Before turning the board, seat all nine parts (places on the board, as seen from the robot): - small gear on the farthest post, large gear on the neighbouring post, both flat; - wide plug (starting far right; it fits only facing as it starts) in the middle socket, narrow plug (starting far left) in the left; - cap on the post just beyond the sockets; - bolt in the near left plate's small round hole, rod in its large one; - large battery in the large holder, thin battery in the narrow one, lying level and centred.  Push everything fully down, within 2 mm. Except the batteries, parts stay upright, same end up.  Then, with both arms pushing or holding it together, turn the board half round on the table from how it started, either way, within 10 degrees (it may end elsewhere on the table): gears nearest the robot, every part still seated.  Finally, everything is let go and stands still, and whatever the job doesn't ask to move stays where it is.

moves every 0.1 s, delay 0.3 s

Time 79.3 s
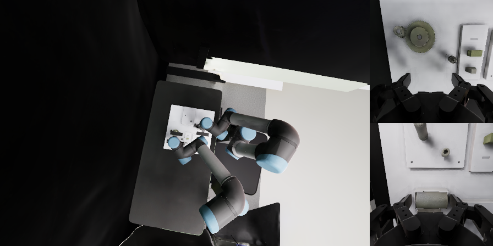C581 R533823289500600500401500517080 L480821258500600500598500482085

R499497501
R499496501
R499496501500501499460 L501499500
R499496502500501499460 L503499500
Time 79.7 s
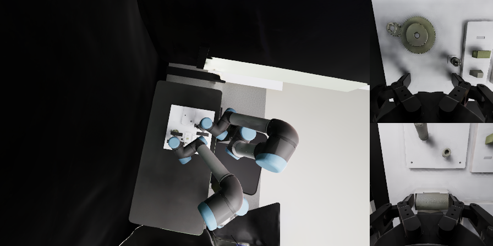C581 R534824289500600500401500517070 L480825258500600500598500482085

R498496502500500499460 L504499500
R499493501500500499460 L505498500
R497493503500500499460 L505498500
R498493501500500499460 L505497500
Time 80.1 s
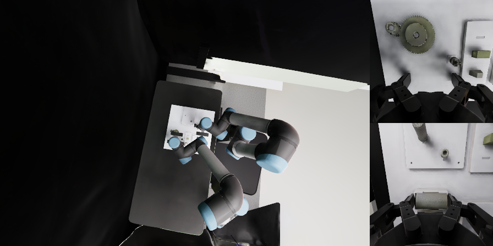C581 R534823288501600499402502518064 L480825258500600500598500482085

R498496502 L503497500
R497497502 L501498500
R498497502
R498497502
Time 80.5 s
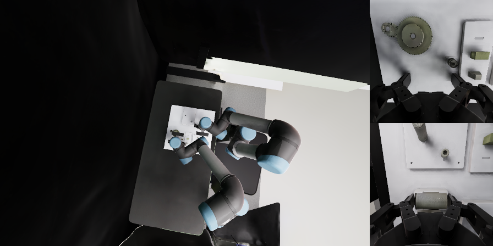C581 R534821288504600499402504517064 L482825257500600500598500482085

R498497502
R498498501
R498499501
R498499501
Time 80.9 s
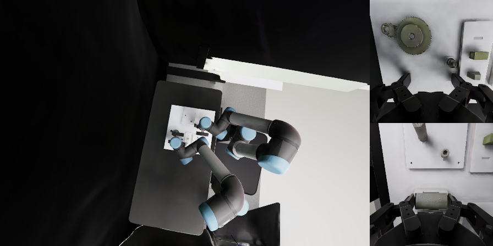C581 R534821288503600499402504517064 L482825257500600500598500482085

R498499501
R498499501
R498499501
R498499501
R498499501
R498499501
R498499501
R498498501501499501490 L502499498500498500500
R497498502501497501490 L504498496500496500500
R494498503501493501490 L507498490500492500500
R492499504500489501490 L508498486500489500500
R488499504500485501490 L512499479500484500500
R500500500500500500490 L500500500500500500500
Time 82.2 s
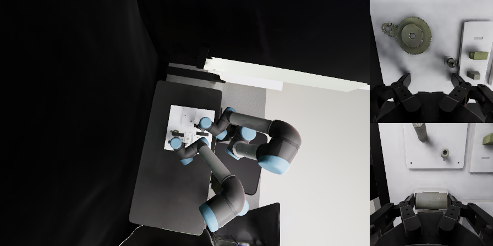C581 R533820289503600500401503515064 L483824256500600500599500485085

R500500500500500500490 L500500500500500500500
R507500499500503500490 L488501519500511500500
R506499498500505500490 L489501517500509500500
R504500499 L498501503
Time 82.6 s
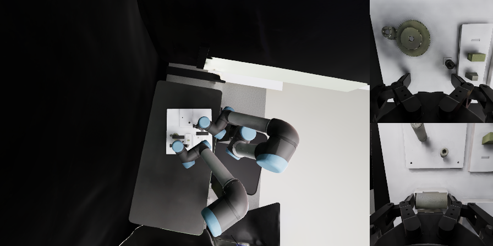C581 R531821290503600500400503502064 L485824252500600500600500497085

hold
hold
hold
hold
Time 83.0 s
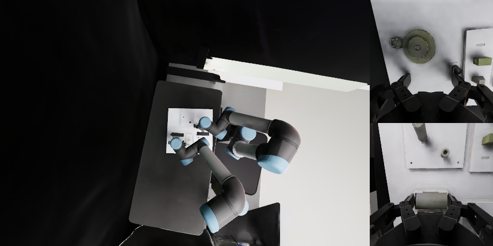C581 R533820289503600500400503505064 L483824256500600500599500489085

R500500500 L497498499
R499500500 L495496497
R498501500 L488493497
R497501501 L482490498
R497500501 L466492500500499500500
R496500501 L454497499500498500500
R496500501 L444501499500497500500
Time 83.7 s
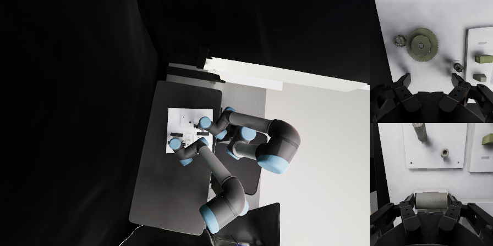C581 R533821289503600500400503505064 L481822256500600500599500488085

R496500501 L442501499500497500500
R498500501 L442501499500497500500
L442502499500497500500
L455507498
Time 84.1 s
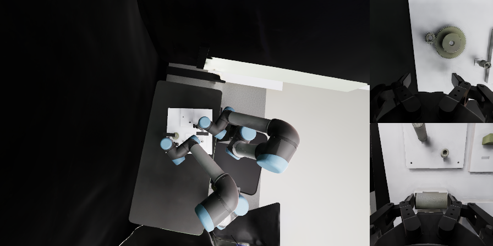C581 R532821289503600500400503505064 L465821256500600500600500491085

L465513498500498500500
L483516498
L491515498
L501510498
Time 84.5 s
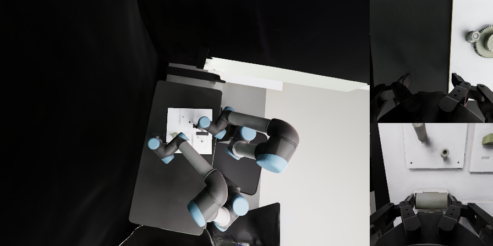C581 R532821290503600500400503505064 L446822257500600500600500494085

L503507498
L505504498
L505502499
L505500500
